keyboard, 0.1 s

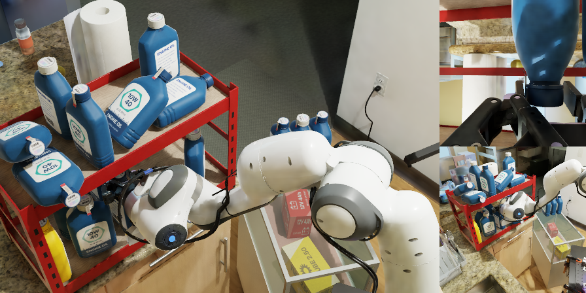R -261 1095 957, -47 35 81, -86 0 -50, 47. Camera 1315, 0 72 70, 100 0 0

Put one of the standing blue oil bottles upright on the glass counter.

> x41
